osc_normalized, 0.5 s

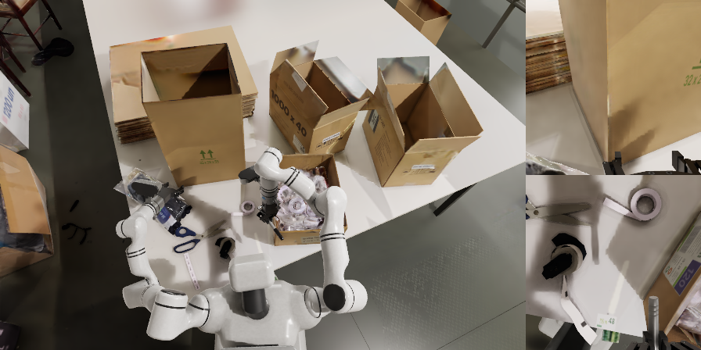R 322 -60 211, -16 0 -99, 50 -86 -8, 10. L 526 318 153, 78 -23 -59, -28 -96 0, 62. Camera -148 -7 1297, 52 -4 -85, -7 -100 0

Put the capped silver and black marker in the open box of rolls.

[0.303, -0.351, -0.014, 0.010, -0.047, -0.130, 1.00, 0.000, 0.000, 0.000, 0.000, 0.000, 0.000, -1.00]
